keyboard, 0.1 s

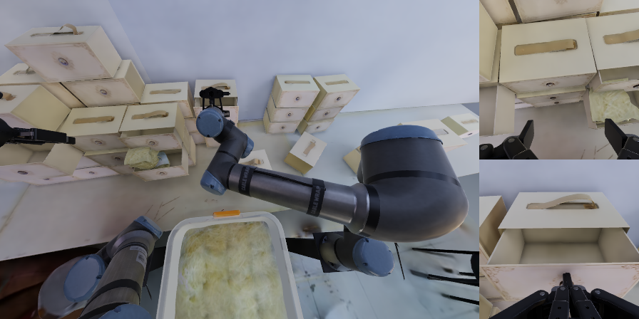R -95 460 524, -7 58 81, 100 0 8, 0. L -538 350 250, -5 88 47, 100 2 6, 88. Camera 785, 4 87 49, 100 -4 0

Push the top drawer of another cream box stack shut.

R> w6
